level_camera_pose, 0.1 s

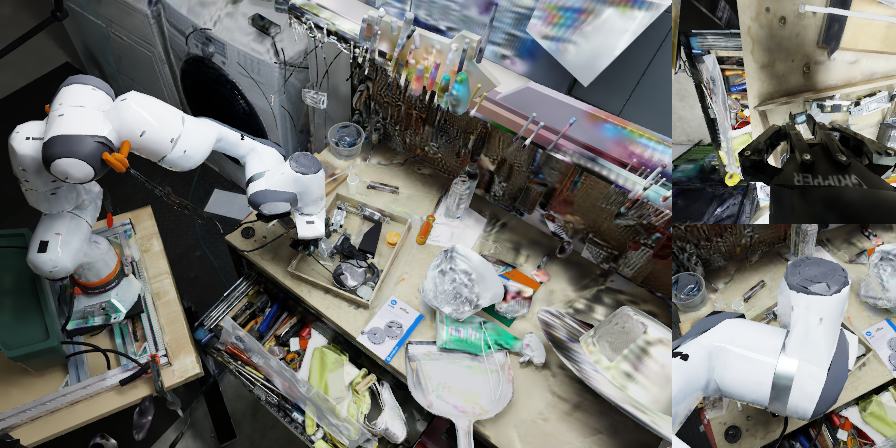R -71 1171 734, 0 100 -1, 62 1 78, 28. Camera 1227, 0 82 57, 100 0 0
R482793433500600499562501578028

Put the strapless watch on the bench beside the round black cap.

R481790433500600500562500578000
